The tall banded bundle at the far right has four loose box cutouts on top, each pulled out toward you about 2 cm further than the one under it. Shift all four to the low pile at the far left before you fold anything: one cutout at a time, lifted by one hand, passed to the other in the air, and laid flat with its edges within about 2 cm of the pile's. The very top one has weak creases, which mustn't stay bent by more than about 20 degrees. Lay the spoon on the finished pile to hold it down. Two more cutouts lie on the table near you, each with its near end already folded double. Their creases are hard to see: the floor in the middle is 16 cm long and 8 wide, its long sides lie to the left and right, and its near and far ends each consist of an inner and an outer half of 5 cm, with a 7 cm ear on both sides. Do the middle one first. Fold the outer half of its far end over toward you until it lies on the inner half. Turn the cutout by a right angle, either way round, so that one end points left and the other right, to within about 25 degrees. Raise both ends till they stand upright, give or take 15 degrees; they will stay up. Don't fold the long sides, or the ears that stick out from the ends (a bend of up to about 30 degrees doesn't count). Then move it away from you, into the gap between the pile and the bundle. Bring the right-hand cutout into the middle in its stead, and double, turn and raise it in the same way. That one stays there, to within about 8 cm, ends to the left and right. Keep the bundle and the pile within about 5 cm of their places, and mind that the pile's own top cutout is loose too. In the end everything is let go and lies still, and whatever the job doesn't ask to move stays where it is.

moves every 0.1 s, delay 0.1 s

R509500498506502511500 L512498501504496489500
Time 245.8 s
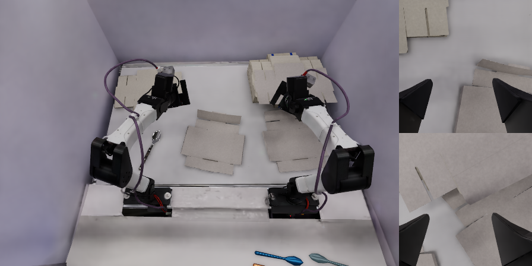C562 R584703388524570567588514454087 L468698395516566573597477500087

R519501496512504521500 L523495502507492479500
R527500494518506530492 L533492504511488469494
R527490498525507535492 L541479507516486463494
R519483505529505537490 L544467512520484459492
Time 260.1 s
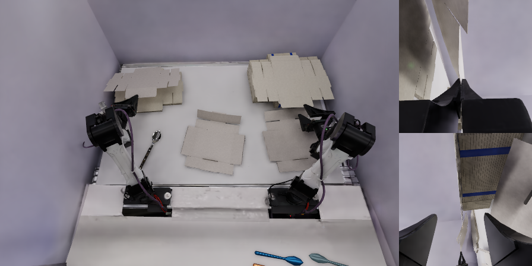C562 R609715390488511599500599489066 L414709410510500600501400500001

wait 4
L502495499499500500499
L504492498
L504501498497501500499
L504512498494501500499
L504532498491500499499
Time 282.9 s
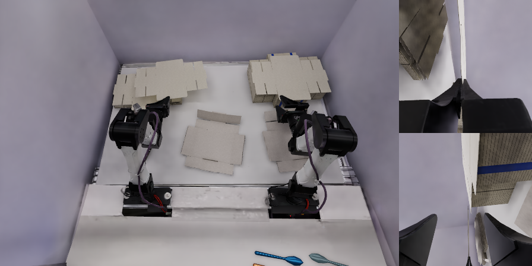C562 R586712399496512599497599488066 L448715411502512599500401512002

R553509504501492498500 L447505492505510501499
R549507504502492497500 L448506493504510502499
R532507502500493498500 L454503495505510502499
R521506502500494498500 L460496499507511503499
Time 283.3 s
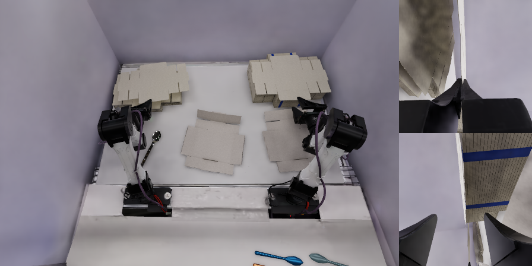C562 R607715400493510599498599490066 L423720410501513599497401513002

R509504501499495499500 L476492500507511503499
R504506502498496499500 L488493499506510503499
R504507501498498499500 L500493498505509503499
R505507502 L504493499505507503499
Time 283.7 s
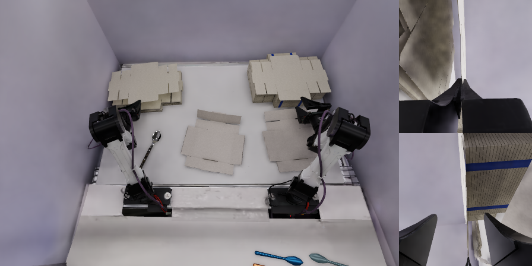C562 R607714400489509599499600491066 L414719410504510599498401510002

R507507502 L504494500504506503499
R507507503 L503494500504505503499
R507506502 L502493500504504503499
R504506501 L502494500504503503499
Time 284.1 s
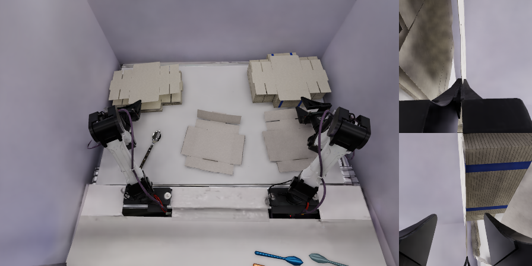C562 R608714400488509599500600491066 L415719410507510599498401510002

R501505500 L501494500504503503499
R500503500 L501495500503502502499
L500496500
L500498500
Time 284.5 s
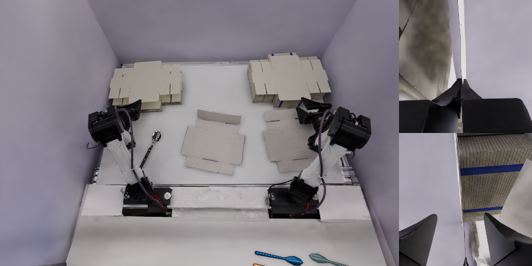C562 R609716400489511599500599489066 L415718410510507599500400507002

hold
hold
hold
hold
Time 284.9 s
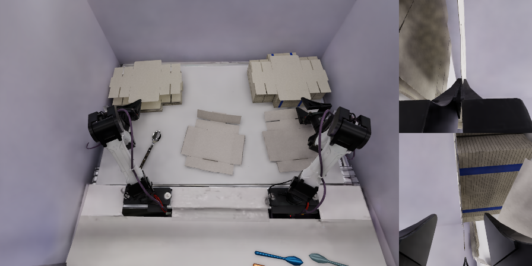C562 R609716400489511599500599489066 L415718410510506599501400506002

L501505499
L501510497498499499499
L502516496496499499499
L502520496495499499499
L502523496494499500499
L501526497494499500499
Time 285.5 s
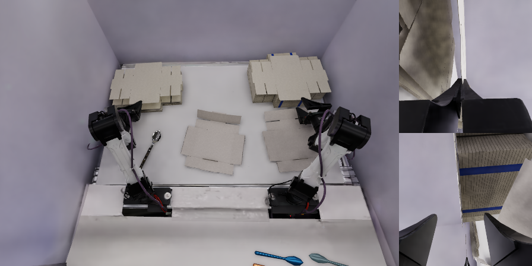C562 R609716400489511599500599489066 L416721409510508599500400508002

L503520498489499499520
L504513500485499499520
L505507501479499499519
L506502501475499499500
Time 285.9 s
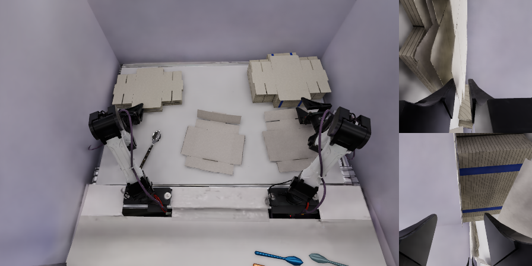C562 R609716400489511599500599489066 L416727409510519598499402520021

R500499504 L507502498471499499500
R500499507 L510511493466499497500
R500500514501500501500 L511522485461499496500
R500502519501500501500 L511527479459499495500
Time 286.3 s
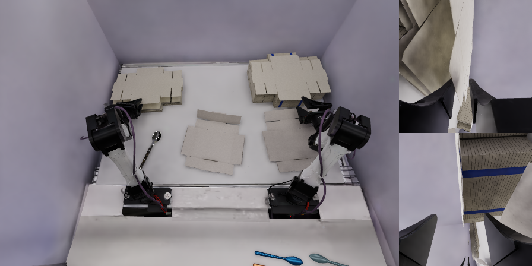C562 R610715401489510599501600490066 L416722411509534594501406534022

R498504523501501502500 L510527471460499495500
R497503525502501502500 L511523465462499496500
R497501517501501502460 L515516458471500497500
R500499510501501502460 L519508455479500498500
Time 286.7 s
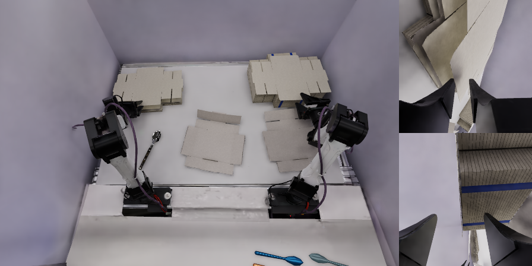C562 R609717408488509599501600492061 L416725408509560580498420560022

R501498503501502501460 L539497463492501498512
R500498501501501501472 L557492471501501499512
R500498501501501501477 L572490479506501498520
R499498501500501501491 L572484488512499498512
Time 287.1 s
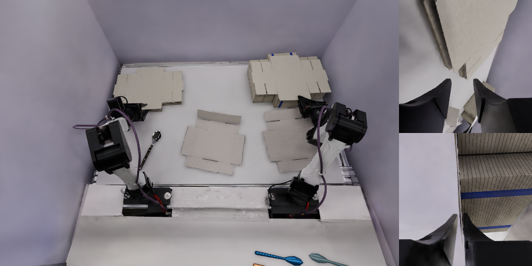C562 R610716409489508599501600492006 L427722400512564576500423564035

L564477496516496498519
R499502501 L560473498518494498511
R500494500499501501500 L558473500519493498519
R500487499500500501499 L557473500519492498512
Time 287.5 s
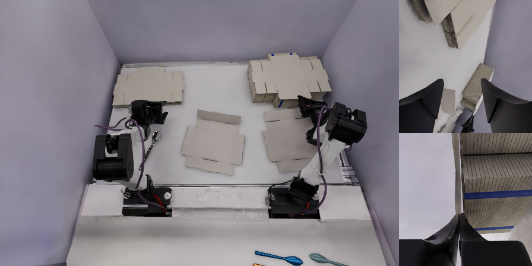C562 R609716409489507599501600493002 L451716398517552584503415552056

R499471498501500501499 L556477500519491498508
R498455497502500501499 L554480500518491498500
R480456496 L553487500517490498500
R461464495 L552493500515490498500
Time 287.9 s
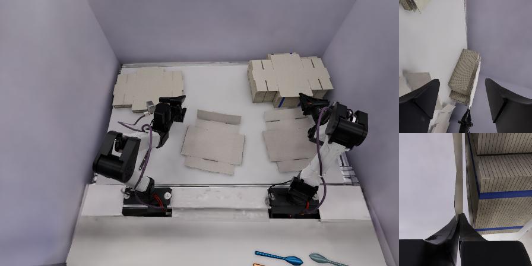C562 R609709410490506599500600494002 L475708398519534592504406534066

R439484494 L553490501516490498500
R429499493498499502499 L555482504519491497500
R431502494498502502499 L550476506519491496500
R436496495500504501499 L545476505518492497500
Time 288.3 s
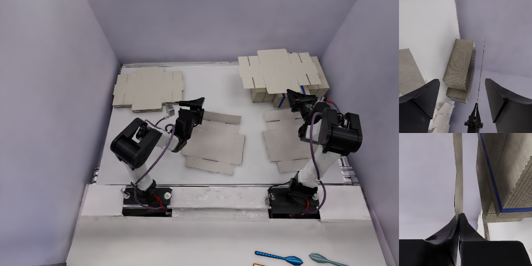C562 R589704409485506599500600494002 L496709397519521596504402521066

R439490496502506500499 L528481504513492498500
R441487496503506500499 L517486502510493499500
R442489497503507500499 L504493501505494500500
R443491497502507501499 L499498499502495501500
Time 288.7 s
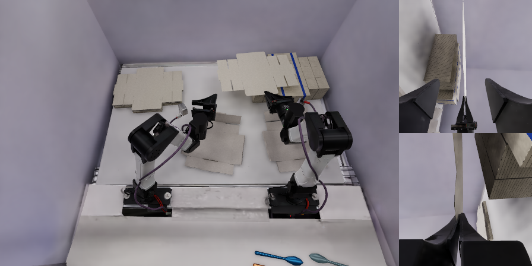C562 R564704408482507598501600493002 L507703399516507598500400507066

R443492498502507501499 L499502498500496502500
R443491501502507501499 L500503498499498502500
R442492504502507501499 L502504497
R442496505500507501499 L502505497
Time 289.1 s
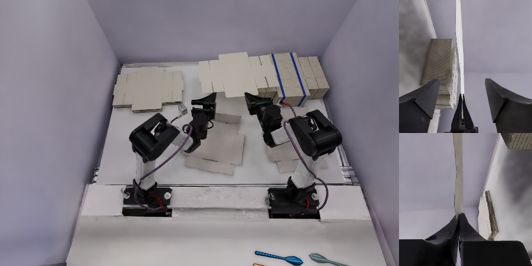C562 R541703405482506598501600494002 L506702399513505599499400505066

R447499504500507501499 L502505497
R453500504499507501499 L501505498
R469501504499506500499 L500505499
R482501504499506500499 L499505500
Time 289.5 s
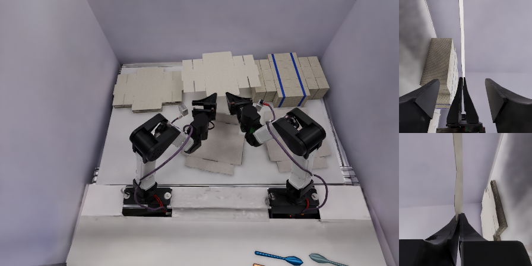C562 R521702405483505598501600495002 L507702398513505599500400505066

R495501504499505500499 L499504500
R501501504500504500499 L500503500
R503500503
R501499502
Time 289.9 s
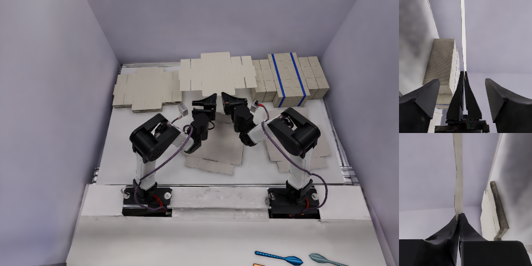C562 R518703406488506599501600494002 L507703398512506599501400506066

R500497502
R499497501
R499497501
R499498501
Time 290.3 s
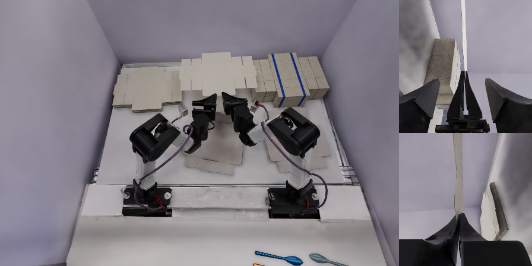C562 R518703406488506599501600494002 L507703398512507599501400507066

hold
hold
hold
hold
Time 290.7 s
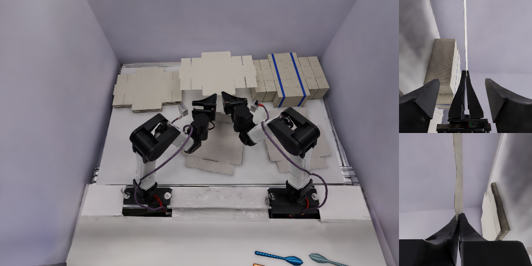C562 R518702407488506599501600494002 L507703398512507599501400506066

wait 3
L499499509
L499499517
L500500525
L499505529
L498509524
L499509517499502502500
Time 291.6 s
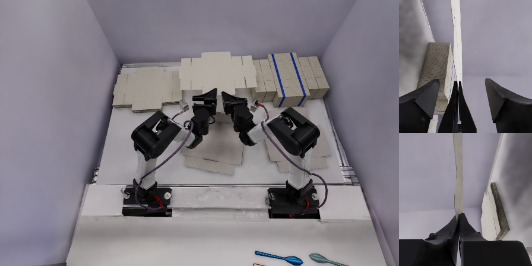C562 R518702407488506599501600494002 L507701405512504599499400505066

L500508509499502502460
L501507505499502502460
L500505503499501501460
L499503503499501501472
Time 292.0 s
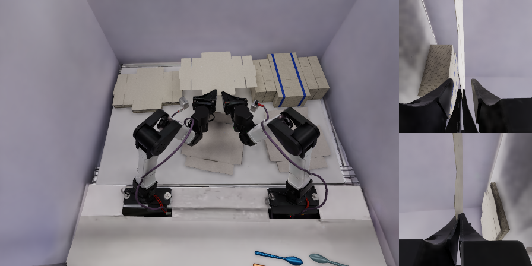C562 R518702407488506599501600494002 L507702408513505599500400505026

L499504502499501501477
L499504502499501501491
L499502502
L499502502
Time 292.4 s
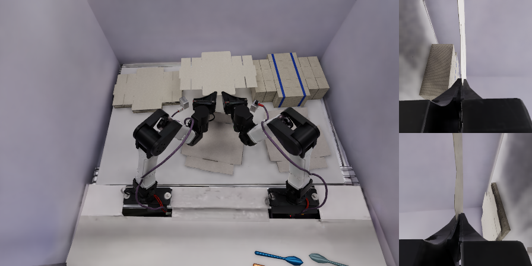C562 R518702407489505599500600495002 L507703408513506599501400506002

L498502502
R500501500499499500519 L498502502
R500501500499499500519 L498502501
R500501500499499500517 L498501501
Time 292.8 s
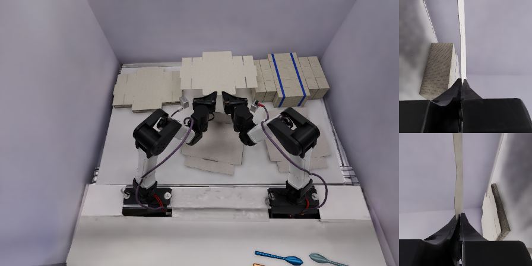C562 R518702407489505599500600495018 L507703408514506599501400506002

hold
L502497498
L502497498
L502497498
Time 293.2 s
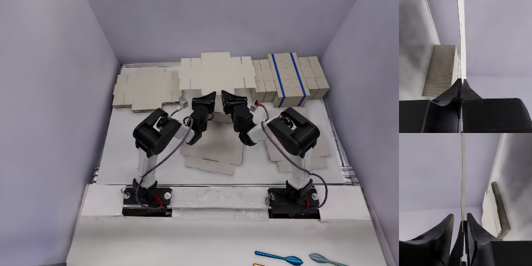C562 R518702407488506599500600494019 L506704409514507599502400507002

R501500487500500500540 L502497498
R501498475500500500540 L501497499
R502498472500501500535 L495498499
R502493474501501501509 L489499499
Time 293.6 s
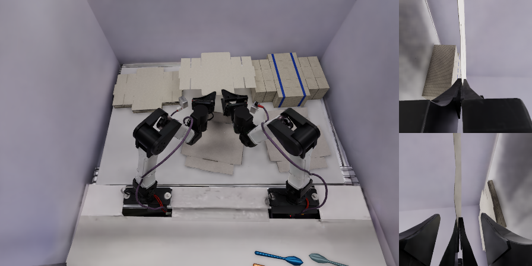C562 R518704404487508599502600492059 L506704409514507599502400507002

R504489486503502502506 L469502499
R507492494503503502500 L452505498
R508494497502503501500 L432507499501499499499
R507495497502503501500 L426498500503499498499
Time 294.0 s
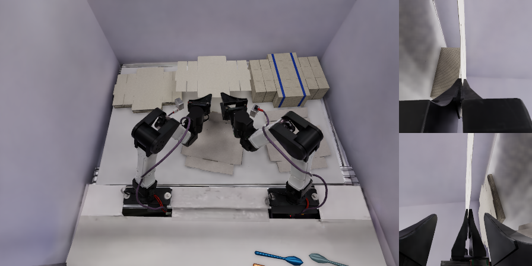C562 R517703399486507599501600493066 L498709409512511599504401510002

R506496497 L430489498506501497499
R506496497 L435486496507503497499
R505496497 L437488495507504497499
R503495497 L437491495507505498499
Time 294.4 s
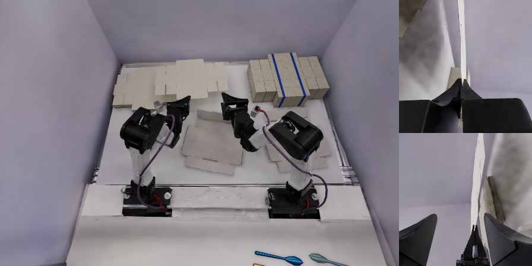C562 R518703399487507599501600493066 L473713410507513599502401512002

R501495498 L438492494507506499499
R499497499 L439493494507506499499
L442497493506507500499
R499502500 L443504492504507501499
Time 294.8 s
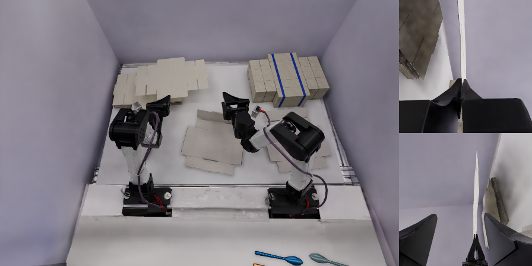C562 R518701399489505599500600495066 L449713411504509600500400509002

R499502500 L444509491502508501499
R499502500 L444509492502508502499
R499502500 L450505494503508502499
R499502500 L456500498505508502499
